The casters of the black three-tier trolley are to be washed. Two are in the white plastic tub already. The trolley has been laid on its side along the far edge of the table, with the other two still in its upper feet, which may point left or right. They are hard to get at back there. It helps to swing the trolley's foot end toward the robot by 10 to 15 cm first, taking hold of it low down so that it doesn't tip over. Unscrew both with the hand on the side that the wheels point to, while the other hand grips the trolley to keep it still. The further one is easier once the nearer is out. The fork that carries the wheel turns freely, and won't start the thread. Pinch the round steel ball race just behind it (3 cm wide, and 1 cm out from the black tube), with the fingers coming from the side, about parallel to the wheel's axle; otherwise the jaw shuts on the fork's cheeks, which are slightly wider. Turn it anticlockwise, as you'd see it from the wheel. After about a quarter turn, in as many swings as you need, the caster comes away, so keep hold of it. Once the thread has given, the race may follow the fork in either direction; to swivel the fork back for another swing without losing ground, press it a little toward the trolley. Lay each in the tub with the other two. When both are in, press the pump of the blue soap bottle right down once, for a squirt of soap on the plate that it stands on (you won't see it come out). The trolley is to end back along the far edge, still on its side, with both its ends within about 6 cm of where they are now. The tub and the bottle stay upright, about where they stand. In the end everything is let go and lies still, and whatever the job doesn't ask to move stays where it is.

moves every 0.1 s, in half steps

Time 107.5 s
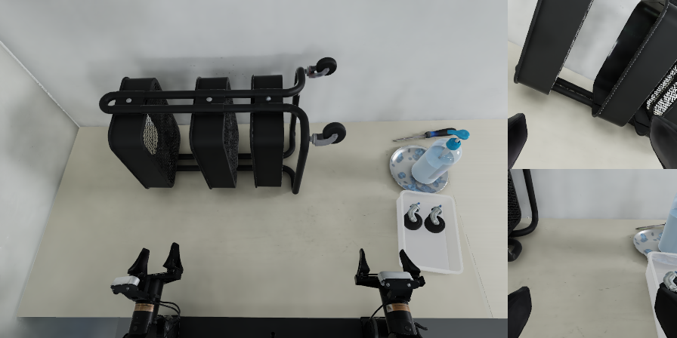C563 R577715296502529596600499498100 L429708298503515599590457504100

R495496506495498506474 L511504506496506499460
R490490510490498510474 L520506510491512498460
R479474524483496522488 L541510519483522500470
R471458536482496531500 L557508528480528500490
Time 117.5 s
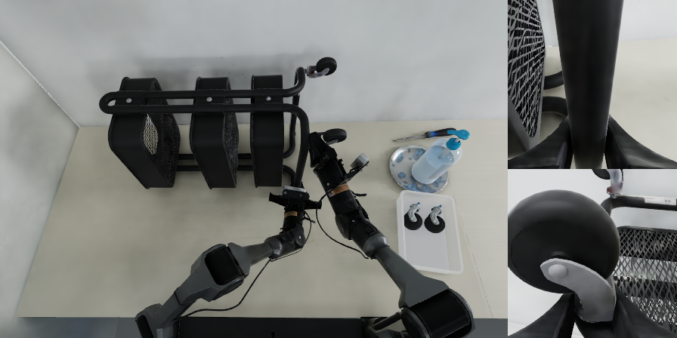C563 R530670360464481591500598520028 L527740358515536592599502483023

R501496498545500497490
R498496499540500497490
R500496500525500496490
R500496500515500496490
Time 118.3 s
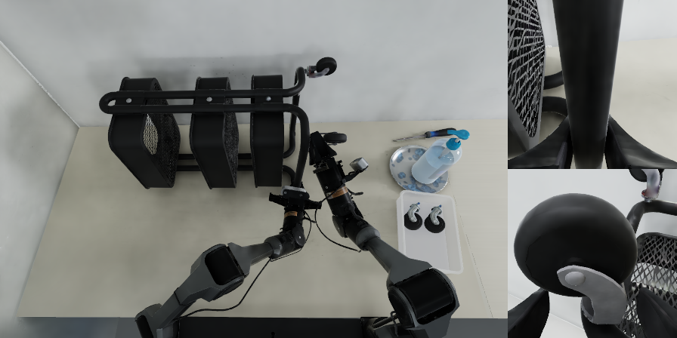C563 R530668359464462585500591541074 L527740358515536592599502483023

R523482492502506501509
R544488495499510502500
R564494501498514503500
R574496501498516506500
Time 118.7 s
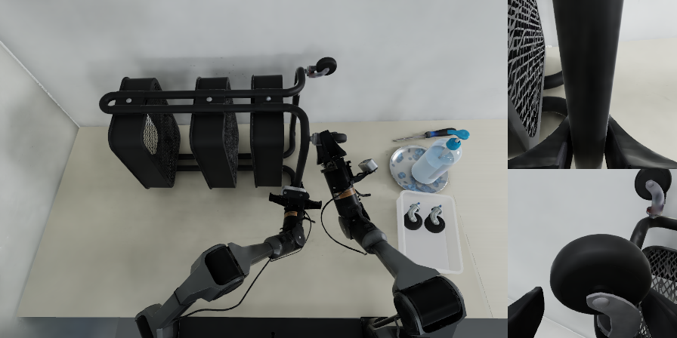C563 R537665358468461587502591541079 L527740358515536592599502483023

R554498501498512506500
R530498500499506504500
R510496500500502503472
R500494497500500503473
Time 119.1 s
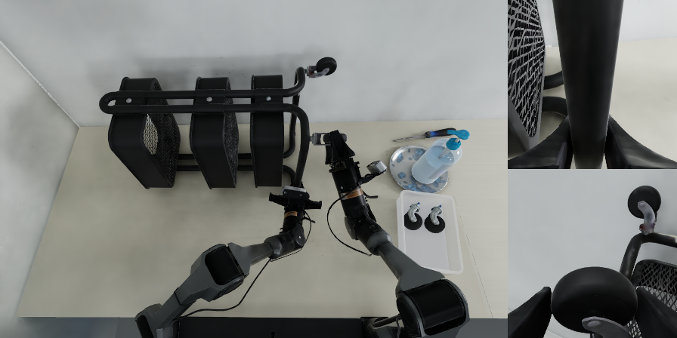C563 R542666359472462588502592540062 L527740358515536592599502483023

R488494499497498500486
R477494500493496500494
R480494503478496499494
R484494505466496499494
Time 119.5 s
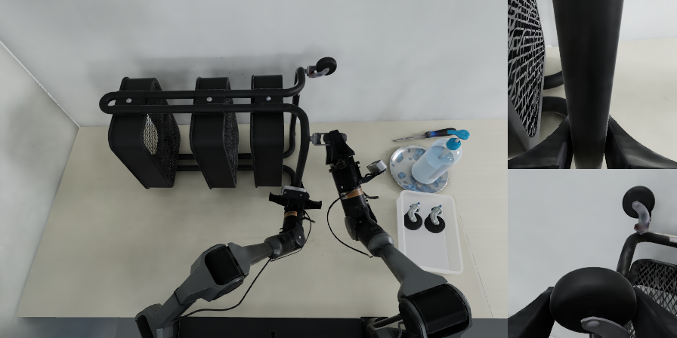C563 R542666359472468591502594534059 L527740358515536592599502483023

R484496508457496500504
R485498506452496501500
R487500508449498501500
R487502508448498503500
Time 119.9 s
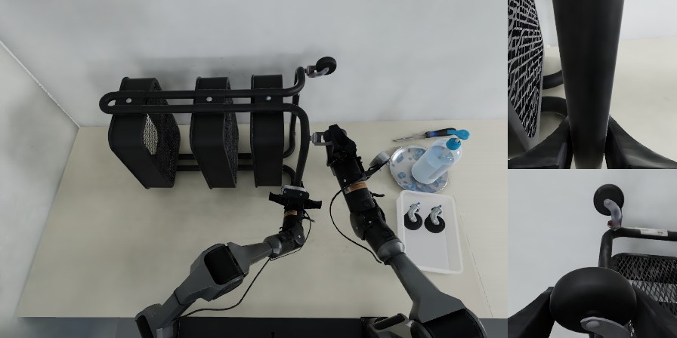C563 R541666360473492596501600509059 L527740358516537592598502482023

R488504506449498501500
R489504504449498501500
R489506504448498499500
R489508502448496499500
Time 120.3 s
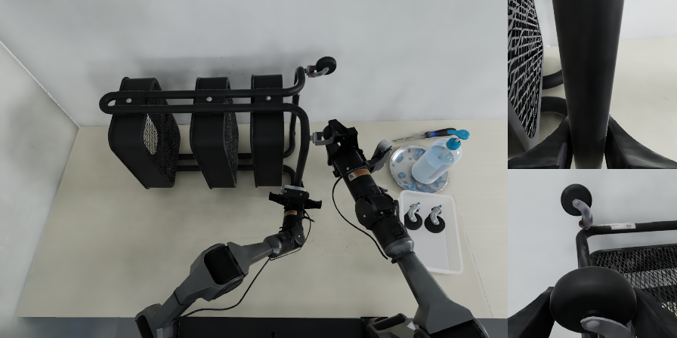C563 R541666362472518594500598481059 L527740358516537592598502482023

R492510501447498500500
R494514501446502499500
R496514499447500497500
R496512499447500500500
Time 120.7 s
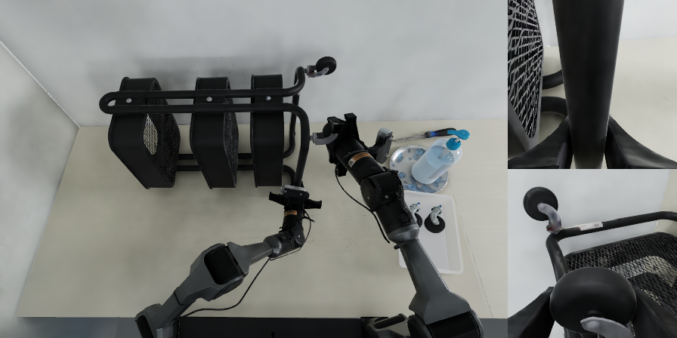C563 R541667363474544586501589454059 L527740358516537592598502482023

R494512498446500502500
R494512498446500502500
R496512495456500502500
R498510493466500502500
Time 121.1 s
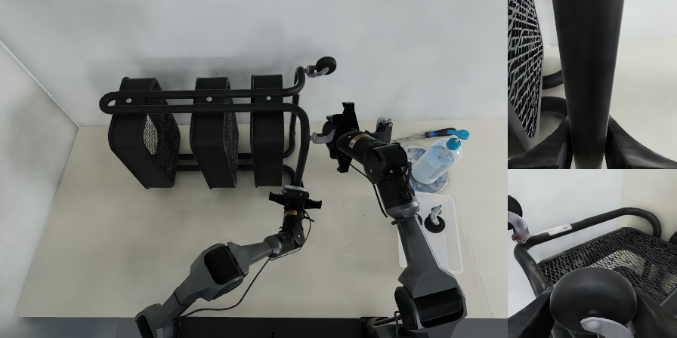C563 R541668363475565572501574433059 L527740358516537592598502482023

R502506494479500502500
R506504495489502502500
R491502496495500504522
R475498496498496506522
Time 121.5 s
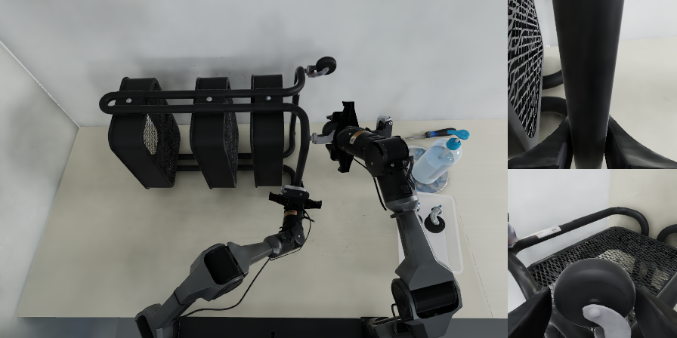C563 R542669363475569568501570429073 L527740358516537592598502482023

R459498494498494509512
R451500495498492509500
R450500497498492509500
R456500499498492509500
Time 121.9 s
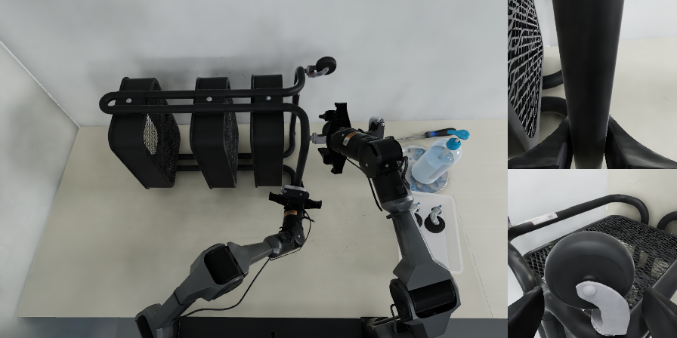C563 R536669362470569566501569428079 L527740358516537592598502482023

R463500499500494507500
R470504497500496507500
R476506495501496506500
R480512490499496504500
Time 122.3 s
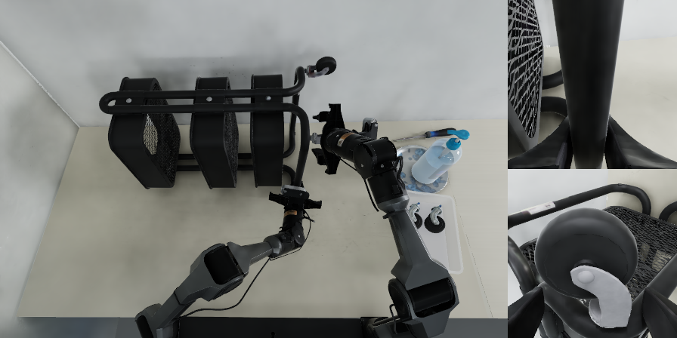C563 R533670362467568565501569428079 L527740358516537592598502482023

R482510487
R485502486500496503479
R487498488502498504479
R490496490502498504490
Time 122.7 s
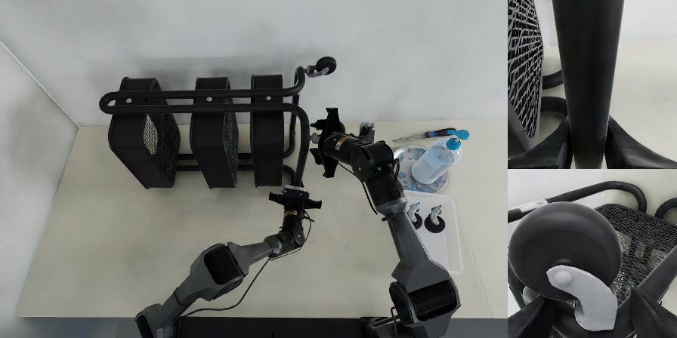C563 R532672361467569565501569428059 L527740358516537592598502482023

R492494491
R490492493
R492492494
R492492494
R492492494
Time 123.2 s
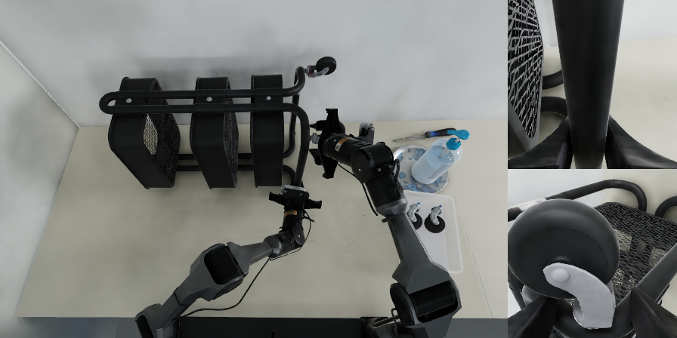C563 R531672360466568565500569428059 L527740358516537592598502482023

R494494495
R495496496
hold
hold
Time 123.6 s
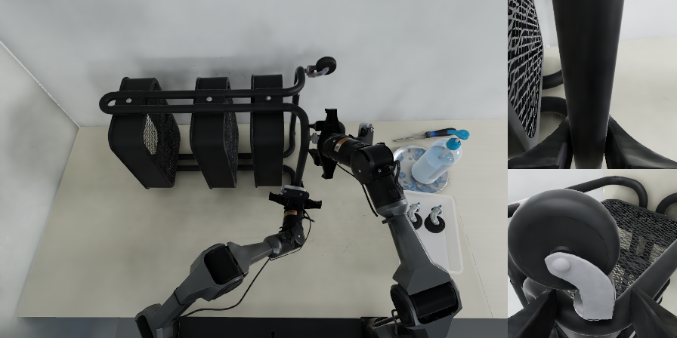C563 R530672360465568565500569428059 L527740358516537592598502482023

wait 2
R502500501497500500500
hold
R502500501496500499460
R500504500496500499460
R500508503498500499460
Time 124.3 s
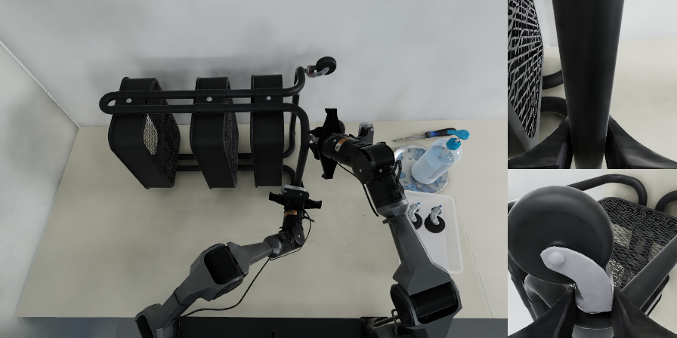C563 R530671359464568564500569428028 L527740358516537592598502482023

R501506506503500500472
R501506506516500499473
R501506506528500499473
R501504506541500499490
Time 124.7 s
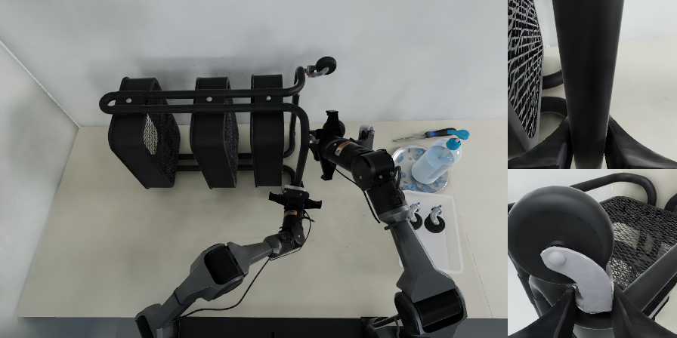C563 R530671359464561570499575434028 L527740358516537592598502482023

R501502508548500496490
R501502508551500496490
R501502508552500494490
R501500508552500494490
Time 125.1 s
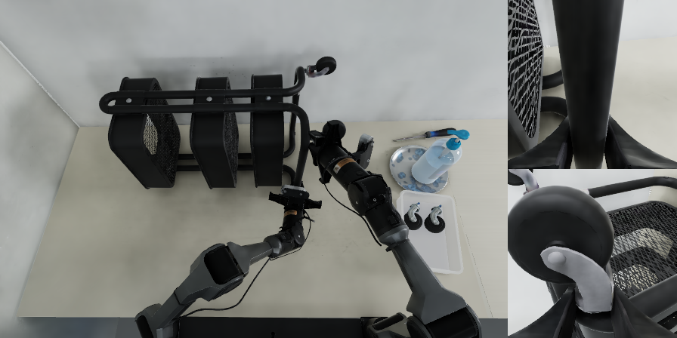C563 R530670359464540584499590456028 L527740358516537592598502482023

R501500508551500496490
R499500504551500496490
R498500503551500496490
R502500504551502496490
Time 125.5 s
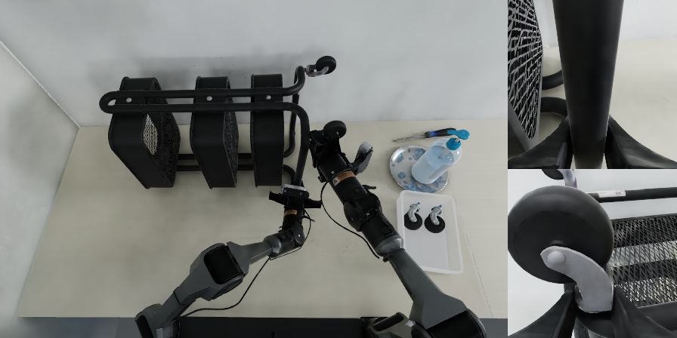C563 R530670360464516592500599483028 L527739359516537592598502482023

R500500503550502497490
R498500503550500497490
R496498502551500496490
R496498502550500497490
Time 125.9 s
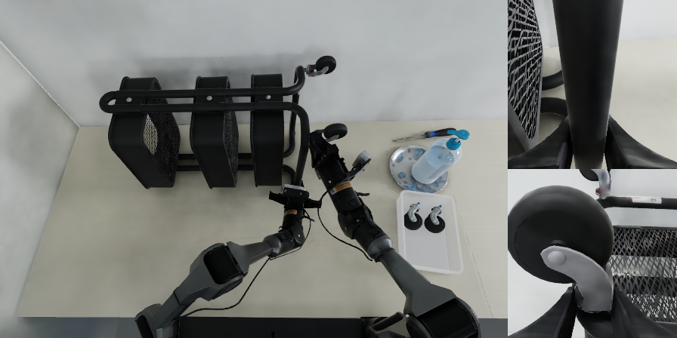C563 R531670360465490593500599510028 L527739359516537592598502482023

R496498502551498496490
R498498499541498496490
R501498498529498494490 L500504497
R508500499516500495490 L500504497
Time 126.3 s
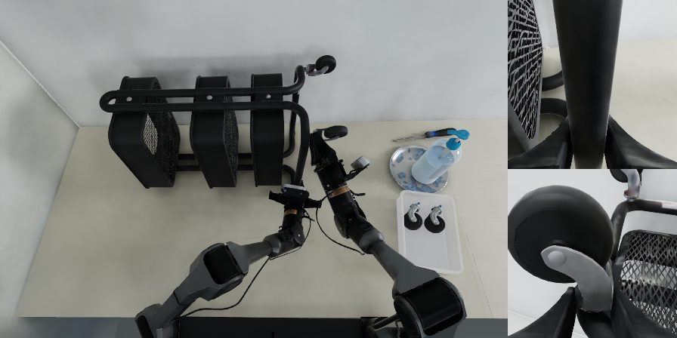C563 R531670360464472589500595530028 L527739359516536592598502482023

R514500498509500494490 L500504497
R518500499505500496490 L500504497
R523500500
R524500501
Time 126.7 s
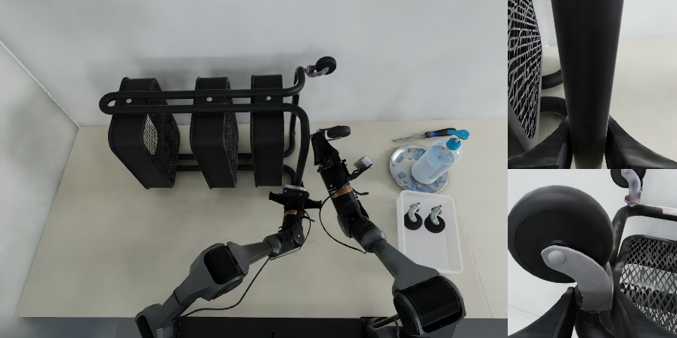C563 R533670361464471589501595531028 L527740358516537591598503481023

R521498498
R514496495
R508494493
R505490494
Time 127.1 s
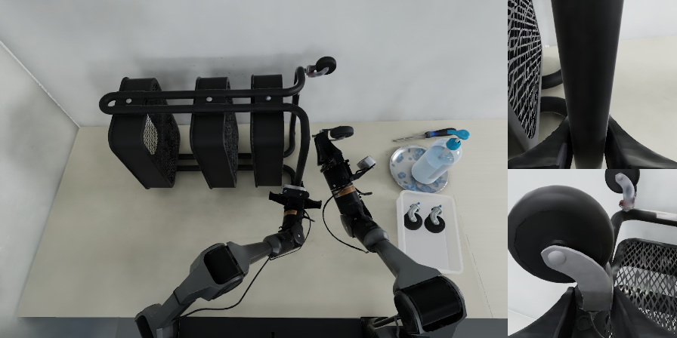C563 R535671361464472589501595530028 L527740358516537591598503481023

R503488492
R503488492
R503488492
R505490494
R504490495
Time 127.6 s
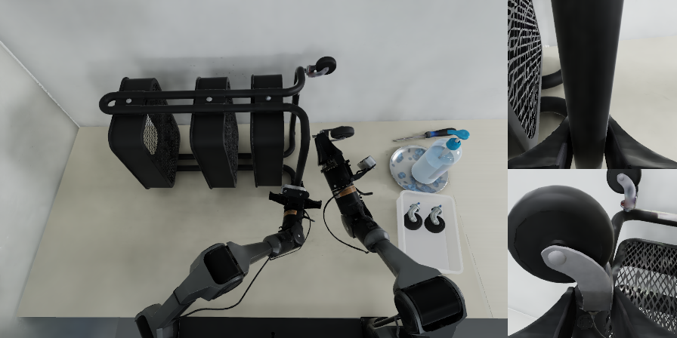C563 R535671361464471589502595531028 L527740358516537591598503481022

R501490496
R500492497
R500496497
hold
